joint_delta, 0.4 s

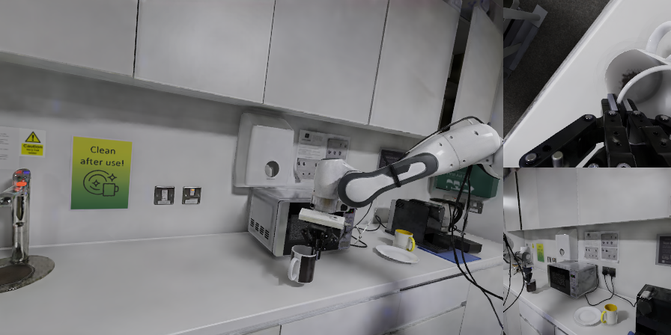R joints 4 5 32 -117 -4 122 92, 461 333 122, 1 0 -100, 80 59 0, 7. Camera -121 960 484, 86 -49 -10, -48 -87 12

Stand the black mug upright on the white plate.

R500500500502502496495494
